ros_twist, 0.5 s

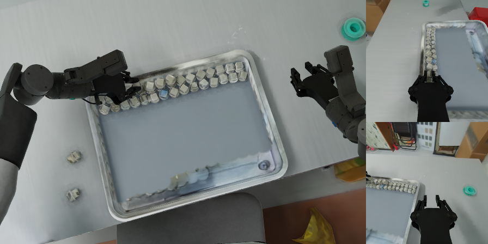R 449 -274 151, 77 27 -57, 33 -94 -1, 29. L 467 110 79, 15 -75 -64, -98 -19 0, 15. Camera 127 22 1134, 22 -2 -98, -8 -100 0

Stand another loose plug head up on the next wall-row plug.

right_twist: {linear: {x: 0.000, y: 0.000, z: 0.000}, angular: {x: 0.00, y: 0.00, z: 0.00}}
right_gripper: {position: 0.029}
left_twist: {linear: {x: 0.003, y: -0.009, z: -0.024}, angular: {x: 0.00, y: 0.00, z: 0.00}}
left_gripper: {position: 0.000}
